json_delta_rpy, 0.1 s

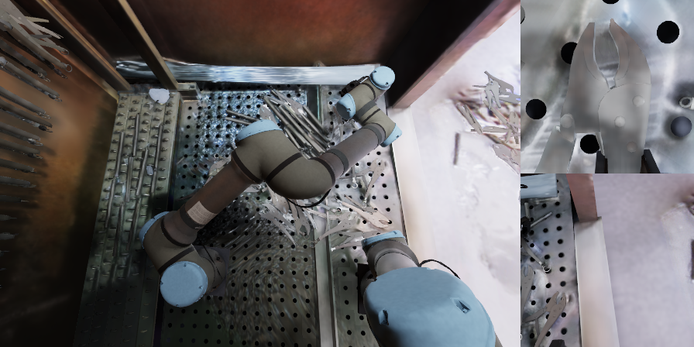R 375 -548 549, 48 -1 -88, 0 -100 1, 87. L 700 -232 50, 8 -1 -100, 65 -75 6, 25. Camera 171 93 985, 24 6 -97, 10 -99 -4

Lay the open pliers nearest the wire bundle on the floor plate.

{"left": {"position": {"x": -0.4, "y": -0.2, "z": 3.8}, "rotation": {"roll": 0.0, "pitch": 0.1, "yaw": 0.9}, "grip": 0.00}}
